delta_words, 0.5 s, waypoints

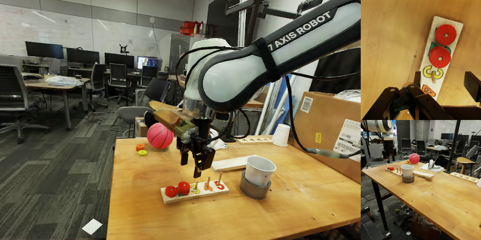R 61 293 441, -1 100 2, -55 -2 83, 57. Camera 387, 3 32 95, 99 -11 0

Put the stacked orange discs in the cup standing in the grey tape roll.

R left 12 down 39 near 1 tipnear 1 ccw 1 tipright 1 close 1
